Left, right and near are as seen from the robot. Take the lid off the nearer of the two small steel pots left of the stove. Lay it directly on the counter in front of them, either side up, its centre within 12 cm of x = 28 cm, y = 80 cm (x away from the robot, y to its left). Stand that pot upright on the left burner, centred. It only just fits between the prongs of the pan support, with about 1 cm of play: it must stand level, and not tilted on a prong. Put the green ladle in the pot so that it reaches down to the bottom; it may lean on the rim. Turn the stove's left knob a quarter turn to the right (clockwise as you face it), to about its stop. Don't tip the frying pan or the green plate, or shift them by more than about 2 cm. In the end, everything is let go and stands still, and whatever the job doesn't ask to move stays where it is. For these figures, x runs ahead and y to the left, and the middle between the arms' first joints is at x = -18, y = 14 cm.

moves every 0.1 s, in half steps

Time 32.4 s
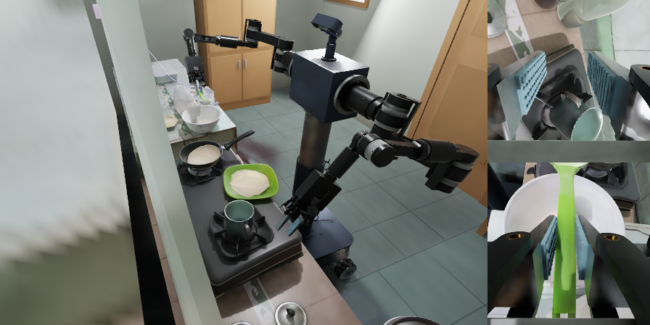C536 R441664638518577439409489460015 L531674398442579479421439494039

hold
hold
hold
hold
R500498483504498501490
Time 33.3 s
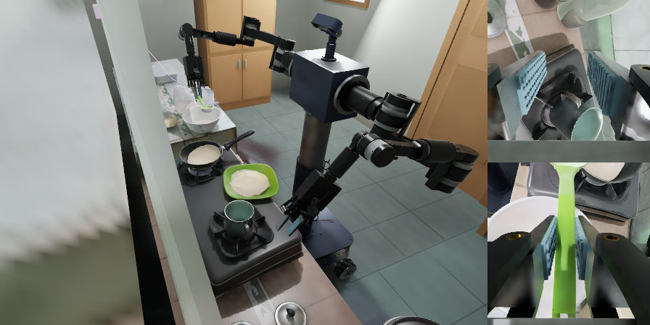C536 R443658610511590457420483443015 L531674398442579479421439494039

R541436290536464562490
R561424283530464575490
R582420290521462582490
R603424302513460581490
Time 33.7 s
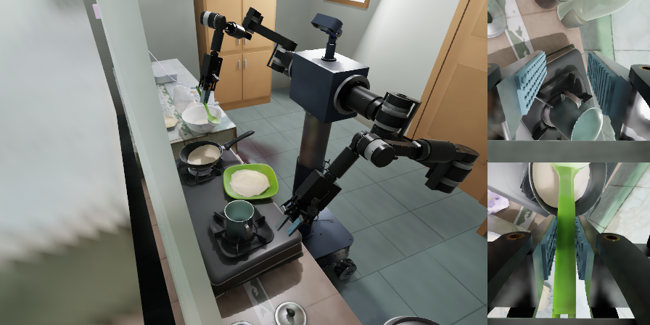C536 R458643565468591473454460421015 L531674398442579479421439494039

R617436327506460576490
R619454360502462564490
R600472400501470546490
R562486443500482528490
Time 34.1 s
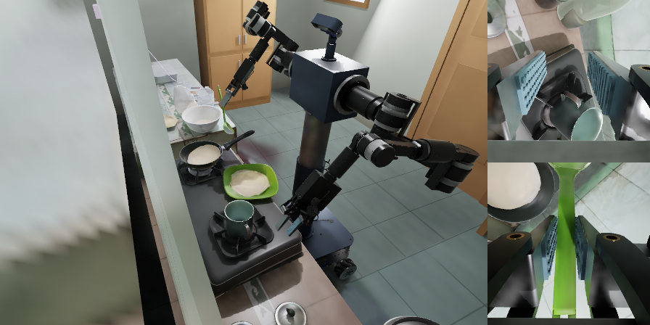C536 R479635539443573463491450414015 L531674398442579479421439494039

R523494479500492511490
R503498497
hold
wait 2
R497500492499498502490
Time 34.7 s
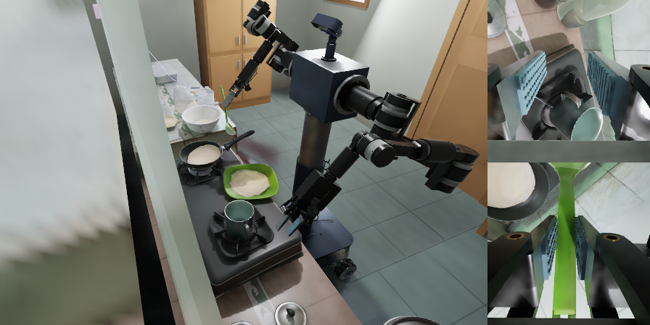C536 R481634536440570461497449414015 L531674398442579479421439494039

R489502470498492506490
R479504440498484510490
R473508412498478514490
R471512389498472521490
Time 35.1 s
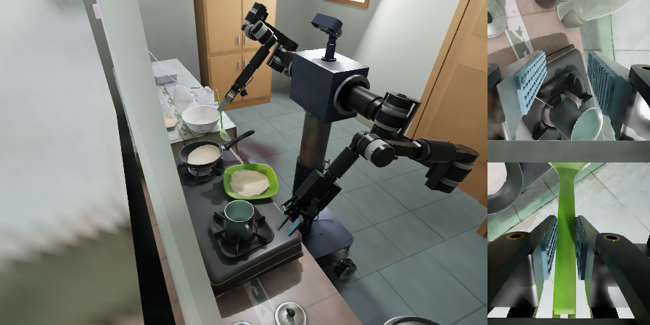C536 R476634521440563451514449415015 L531674398442579479421439494039

R473516375498466525490
R481522365499462530490
R492528359497458533490
R510534357498456536490
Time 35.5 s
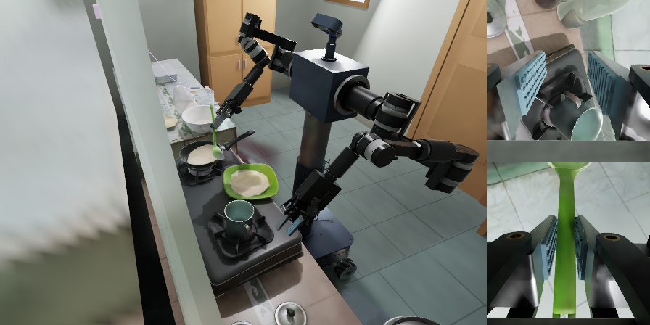C536 R473638491444548432551456426015 L531674398442579479421439494039

R527538362500456537490
R548542370501456539490
R560546384500456539490
R575548399500458537490
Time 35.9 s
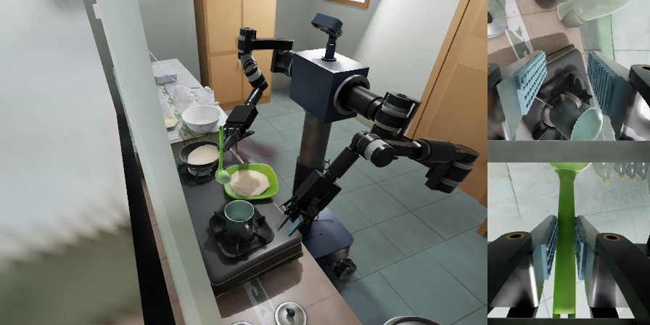C536 R483645464457532416583477449015 L531674398442579479421439494039

R579546415499464534490
R580542431499468530490
R573536447498474525490
R557526465500480517490
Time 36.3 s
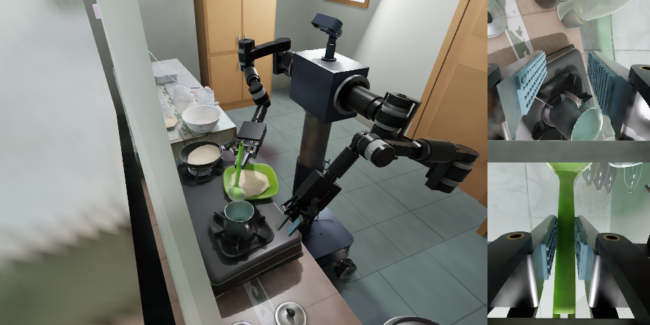C536 R499653451471524407595497470015 L531674398442579479421439494039

R536516480500488511490
R512506492
R503502497
hold
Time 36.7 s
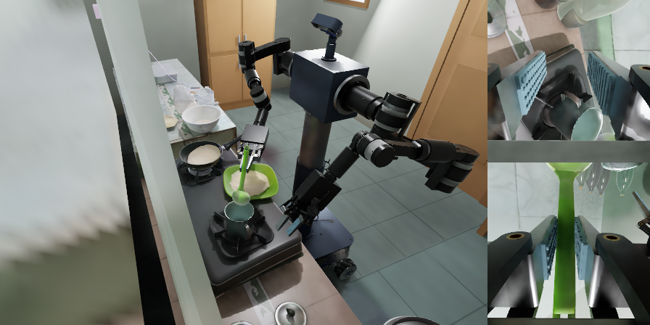C536 R502654449474523406596500473015 L531674398442579479421439494039

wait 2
R499512502
R499524504
R499528502
R497528501
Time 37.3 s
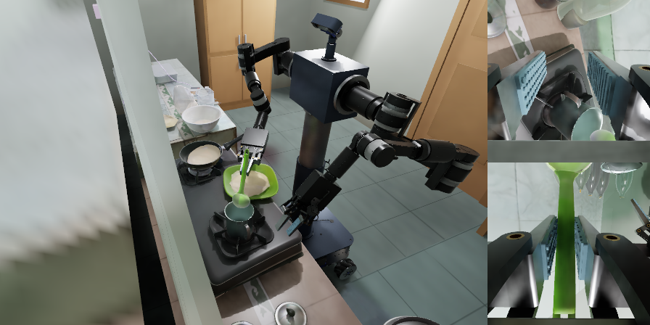C536 R502659449474522406596500473015 L531674398442579479421439494039

R497528503
R499528504
R499524502501500498490
R500524500
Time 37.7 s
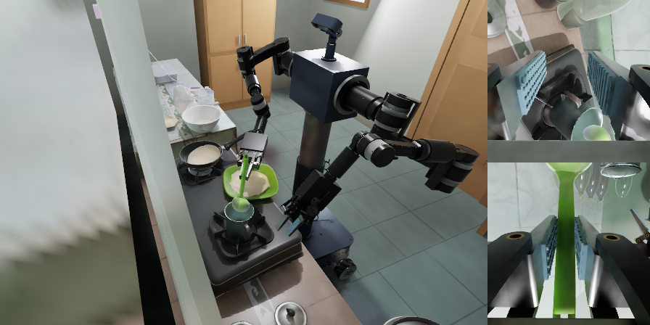C536 R501664450474523406596499473015 L531674398442579479421439494039

R500526500
R500528500
R500528500
R500528500
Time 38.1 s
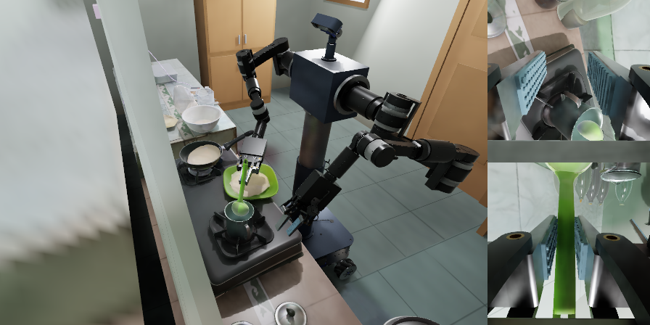C536 R501669450474523406596499473015 L531674398442579479421439494039

R500528500
R502524501
R502524501
R500526500
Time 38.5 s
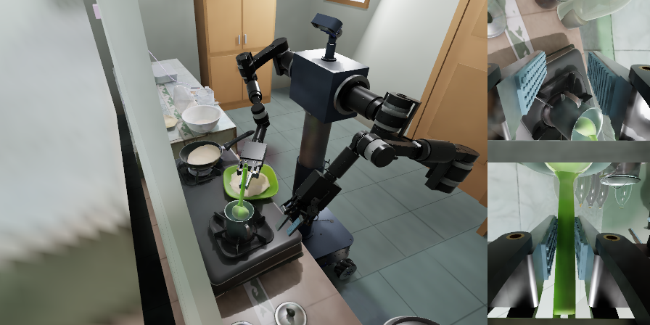C536 R501675450474523406596499473015 L531674398442579479421439494039

R500526500
R502522501
R500520500
R500518500
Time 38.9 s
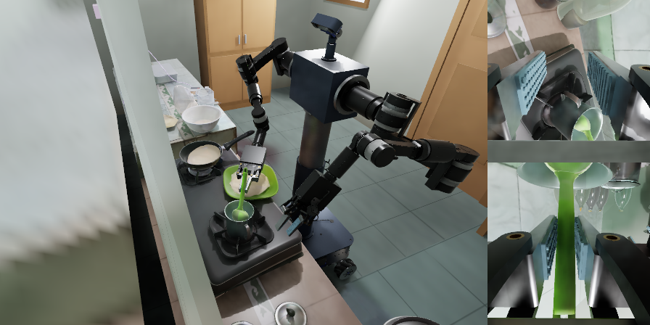C536 R501680450474523406596499473015 L531674398442579479421439494039

R502516501
R500516500
R501514498
R501512498
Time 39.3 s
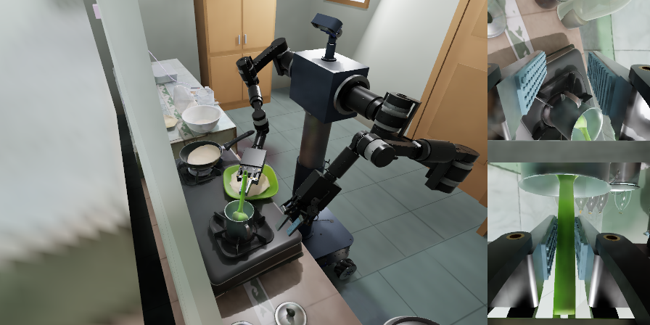C536 R501683450474523406596499473015 L531674398442579479421439494039

R502510501
R500510500
R500510500
R500508500
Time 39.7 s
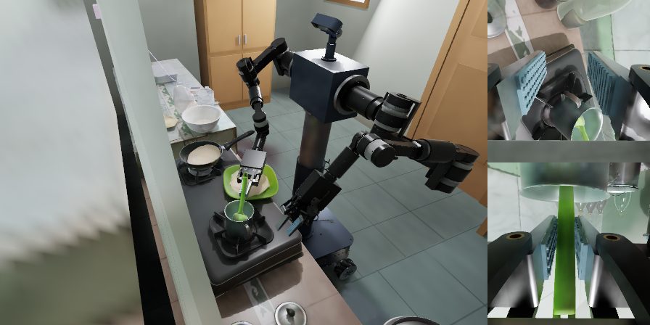C536 R501685450474523406596499473015 L531674398442579479421439494039

R500506500
R500502500500500500531
R500500500500500500531
R500500500500500500526
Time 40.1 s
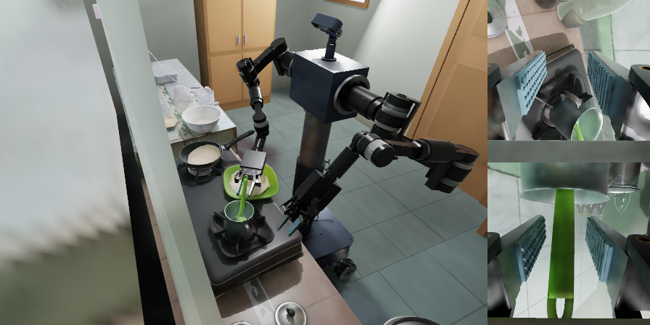C536 R501686450474523406596499473038 L531674398442579479421439494039

R500500500500500500508
hold
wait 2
R501488503
R501478507
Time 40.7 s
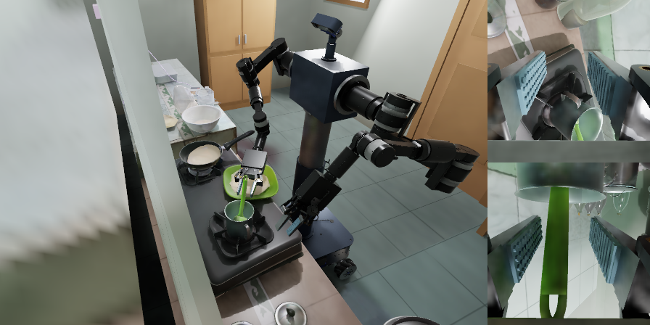C536 R502684450474523406596499473044 L531674398442579479421439494039

R500482506
R499494502
hold
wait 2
R500496506
